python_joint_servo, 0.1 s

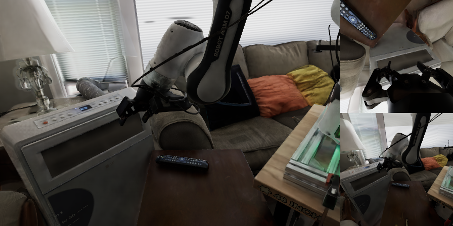R joints 61 35 -20 -132 -2 198 54, 493 414 227, 49 28 -83, -3 95 31, 89. Camera 2 691 524, 66 -60 -44, -69 -72 -6
arm.servo_j([1.071, 0.605, -0.354, -2.301, -0.037, 3.458, 0.936])
arm.gripper.move(0.089)

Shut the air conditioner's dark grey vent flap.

arm.servo_j([1.083, 0.606, -0.367, -2.311, -0.028, 3.482, 0.933])
arm.gripper.move(0.090)
